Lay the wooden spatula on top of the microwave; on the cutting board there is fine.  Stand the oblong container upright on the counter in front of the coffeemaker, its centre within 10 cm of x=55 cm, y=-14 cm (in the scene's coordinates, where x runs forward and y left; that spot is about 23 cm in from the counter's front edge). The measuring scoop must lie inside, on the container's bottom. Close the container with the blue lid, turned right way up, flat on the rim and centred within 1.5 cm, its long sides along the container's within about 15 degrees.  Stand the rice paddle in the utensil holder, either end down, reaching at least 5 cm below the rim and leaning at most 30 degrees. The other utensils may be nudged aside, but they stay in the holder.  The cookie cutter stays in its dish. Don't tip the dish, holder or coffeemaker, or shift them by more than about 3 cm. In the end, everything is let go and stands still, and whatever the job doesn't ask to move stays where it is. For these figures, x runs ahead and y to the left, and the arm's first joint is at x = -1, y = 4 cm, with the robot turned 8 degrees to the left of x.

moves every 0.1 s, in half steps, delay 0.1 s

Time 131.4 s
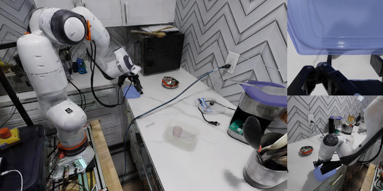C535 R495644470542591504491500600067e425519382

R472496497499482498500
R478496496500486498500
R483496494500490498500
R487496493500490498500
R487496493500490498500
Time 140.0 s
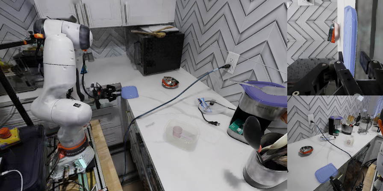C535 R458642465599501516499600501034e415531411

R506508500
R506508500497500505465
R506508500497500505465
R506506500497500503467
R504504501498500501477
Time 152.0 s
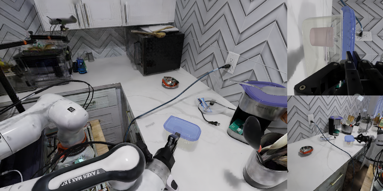C535 R536622352554506584503400505007e387591285

hold
hold
R500500500500502500514
R500498500500502500509
R498498500500502500509
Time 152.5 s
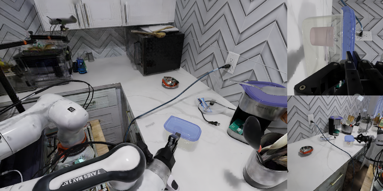C535 R536621351554506584503400505014e387591285

R498504500e500490502
R491506494e493486504
R486504488
R479502476
R471500468
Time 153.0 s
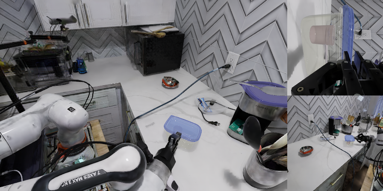C535 R536622350555506583503400505015e386590285

R463490460500498500513
R461480459500496500513e460464519
R462474461502496499511e464464520
R472474474
R476474481500494500511
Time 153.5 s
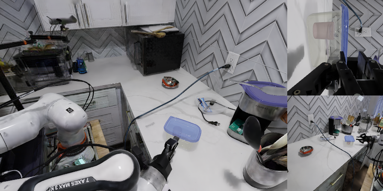C535 R532621343556506582504400505029e381586288

R479474486500494500511
R481472487500494498509
R481472485
R480472482
R480472482
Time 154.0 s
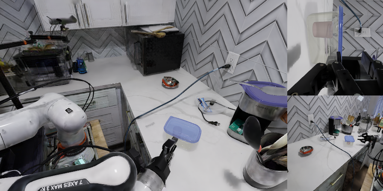C535 R530620340556507583504400506039e379583289

R481472485
R484474490
R487478495
R488480499
R490480499
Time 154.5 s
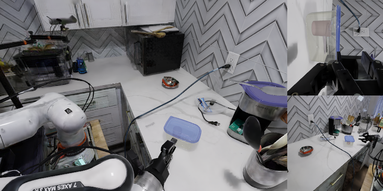C535 R529619338556507583503400507039e378583290

R490480499
R490480499
R490484498
R492490498
R496494499
hold
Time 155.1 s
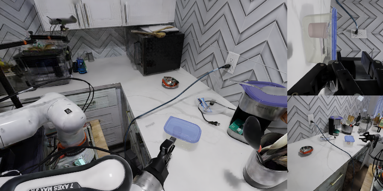C535 R527616338554506584502400505039e377582290

hold
hold
hold
hold
hold
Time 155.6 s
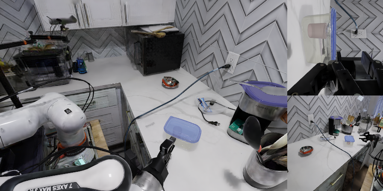C535 R527616338554506584503400505039e377582290

hold
hold
hold
hold
hold
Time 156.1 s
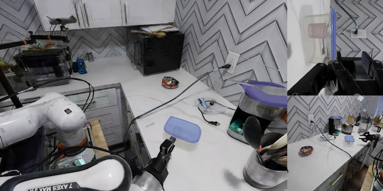C535 R527616338554506584503400505039e377582290

hold
hold
hold
hold
hold
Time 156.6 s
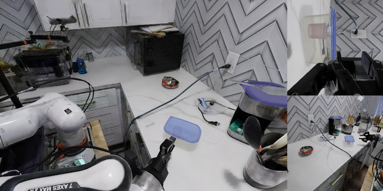C535 R527616338554506584503400505039e377582290

done
